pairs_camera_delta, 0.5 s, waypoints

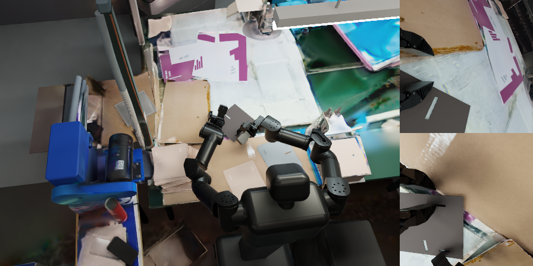R 254 8 1926, -25 24 94, -70 -72 0, 27. L 100 -117 1984, 0 -41 91, 94 30 13, 50. Camera 1715, 0 -48 -88

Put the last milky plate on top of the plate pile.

R: position x=-9 y=-5 z=+1 rotation rx=+2.6 ry=-2.6 rz=+1.8 grip=-1 | L: position x=-2 y=+9 z=+6 rotation rx=-1.2 ry=-0.1 rz=+0.0 grip=+1
